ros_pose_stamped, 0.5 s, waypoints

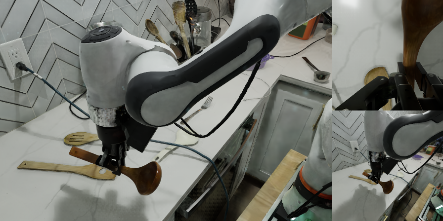R 372 426 116, 2 2 -100, -41 91 2, 19. Camera 2 641 614, 55 -57 -61, -72 -70 1
pose: {position: {x: 0.3719, y: 0.4261, z: 0.1161}, orientation: {x: -0.207, y: 0.978, z: 0.010, w: 0.011}}
gripper: {position: 0.0191}

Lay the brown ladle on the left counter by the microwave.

pose: {position: {x: 0.3726, y: 0.5433, z: 0.1197}, orientation: {x: -0.196, y: 0.981, z: 0.002, w: 0.002}}
gripper: {position: 0.0000}
